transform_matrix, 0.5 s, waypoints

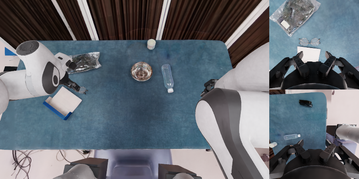R 324 -247 318, -1 -2 -100, -100 -4 1, 85. L 440 354 122, 0 0 -100, -39 -92 0, 85. Camera 180 -3 831, 35 3 -93, 8 -100 0
right matrix: 0.038 -0.999 -0.012 0.324 -0.999 -0.038 -0.022 -0.247 0.022 0.013 -1.000 0.318; gripper: 0.085
left matrix: 0.922 -0.386 -0.001 0.440 -0.386 -0.922 0.001 0.354 -0.001 -0.001 -1.000 0.122; gripper: 0.085

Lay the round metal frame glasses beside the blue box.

done
